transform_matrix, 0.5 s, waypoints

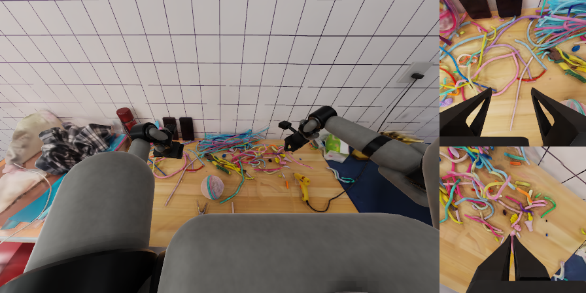R 543 -271 122, 26 16 -95, 52 -85 0, 4. L 501 281 133, 41 -3 -91, -9 -100 -1, 74. Base. Camera 63 60 631, 70 0 -71, 0 -100 -1
right matrix: 0.815 0.520 0.255 0.543 0.495 -0.854 0.160 -0.271 0.301 -0.005 -0.954 0.122; gripper: 0.004
left matrix: 0.906 -0.094 0.413 0.501 -0.090 -0.996 -0.030 0.281 0.414 -0.010 -0.910 0.133; gripper: 0.074
base: 0.000 0.000 0.000

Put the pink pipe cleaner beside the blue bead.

right matrix: 0.958 0.056 0.280 0.556 0.053 -0.998 0.017 -0.353 0.281 -0.001 -0.960 0.110; gripper: 0.000
left matrix: 0.905 -0.094 0.414 0.501 -0.090 -0.995 -0.029 0.281 0.415 -0.011 -0.910 0.133; gripper: 0.075
